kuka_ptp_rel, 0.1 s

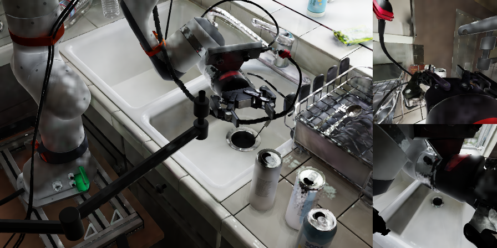R joints 6 1 -23 -145 -92 83 -34, 311 -384 195, -31 -94 14, -95 31 0, 79. Camera -201 -838 832, 42 58 -70, 81 -58 0

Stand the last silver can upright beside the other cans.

END
